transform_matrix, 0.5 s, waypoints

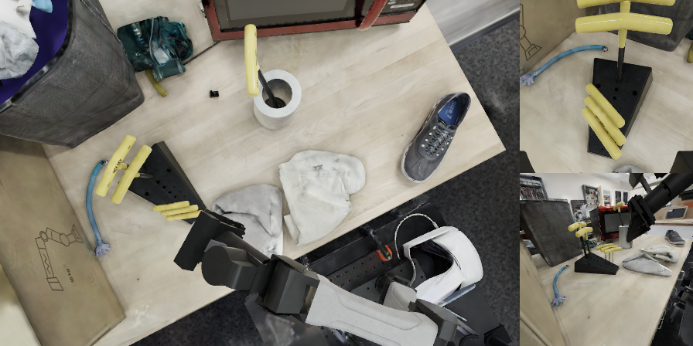R 362 311 151, 65 45 -62, 56 -83 -2, 40. Camera 388 178 896, 4 -2 -100, -46 -89 0
matrix: 0.524 0.556 0.645 0.362 0.333 -0.831 0.446 0.311 0.784 -0.019 -0.620 0.151; gripper: 0.040

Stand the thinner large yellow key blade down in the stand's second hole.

matrix: 0.470 0.547 0.693 0.354 0.308 -0.837 0.452 0.309 0.827 0.001 -0.562 0.180
